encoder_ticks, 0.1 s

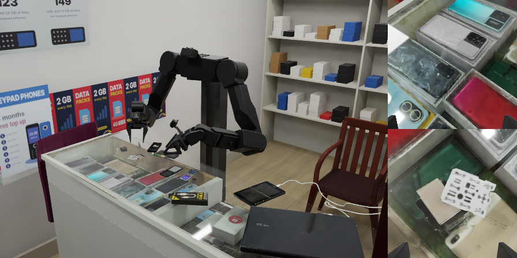R joints -14 23 25 -116 -32 9 88, 481 -116 77, 36 31 -88, 70 -71 4, 59. L joints 11 -28 -7 104 44 -37 -54, 534 154 120, 54 -67 -51, -79 -61 -4, 69. Torso joints 0. Base. Camera 1608 1239 772, -71 -61 -34, -65 76 0
1886,2307,2330,726,1682,2153,3055,59,2176,1732,1965,3236,2547,1628,1429,69,0,0,0,2048

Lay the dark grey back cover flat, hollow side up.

1788,2350,2505,726,1605,2157,3063,59,2246,1704,1911,3104,2596,1398,1557,70,0,0,0,2047
